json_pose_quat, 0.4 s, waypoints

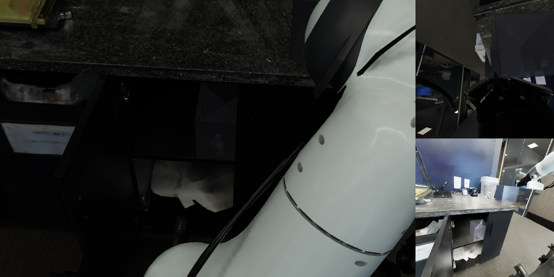R 767 -184 567, 82 -12 -56, 12 99 -3, 4. Camera -194 -9 1245, 63 11 -77, 15 -99 -1
{"arm": {"position": [0.767, -0.184, 0.567], "rotation": [0.469, 0.049, 0.881, -0.042], "gripper": 0.004}}

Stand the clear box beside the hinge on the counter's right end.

{"arm": {"position": [0.781, -0.188, 0.547], "rotation": [0.476, 0.059, 0.877, -0.035], "gripper": 0.000}}
